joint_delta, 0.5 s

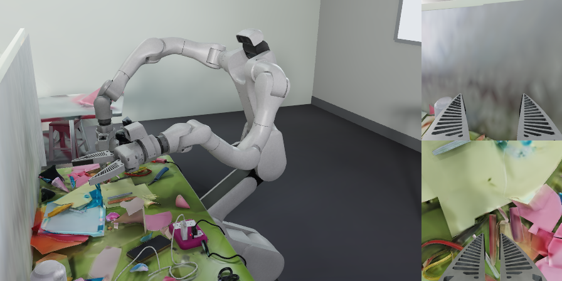R joints 37 -21 -147 -71 74 -36 41, 424 -232 29, -1 0 -100, 94 -35 -1, 31. L joints 55 2 -14 -116 -3 48 -1, 610 391 328, 98 19 -11, 20 -98 8, 119. Base. Camera 741 1530 821, -40 -85 -34, -91 42 0

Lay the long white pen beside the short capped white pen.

R492504503512501499500502 B500500500
